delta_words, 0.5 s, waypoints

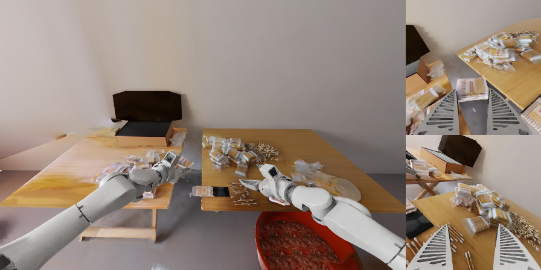R 225 551 588, -33 43 84, 78 -37 49, 103. L -102 543 640, 31 48 82, 83 29 -48, 67. Base. Camera 634, 0 50 87, 100 0 0

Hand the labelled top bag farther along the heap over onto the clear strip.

R left 58 up 7 away 13 tipaway 8 ccw 28 tipright 12 open 2 L right 71 up 3 near 22 tipaway 11 cw 29 tipleft 12 close 19 B500500500
